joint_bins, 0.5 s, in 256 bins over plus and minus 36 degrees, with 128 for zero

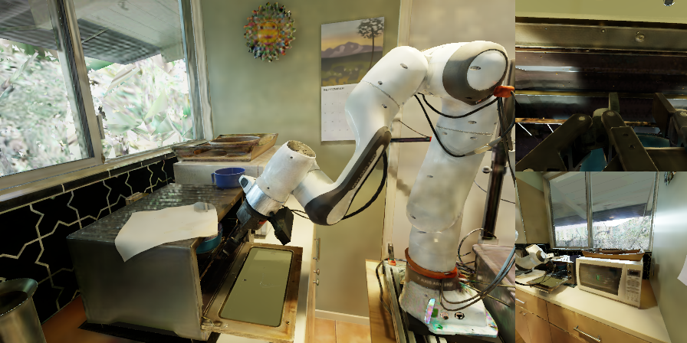R joints -23 -11 44 -148 -31 177 43, 523 220 137, 59 8 -80, -15 99 -2, 36. Camera 214 749 498, 35 -91 -24, -93 -35 -5

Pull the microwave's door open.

237 66 27 92 197 95 60 178
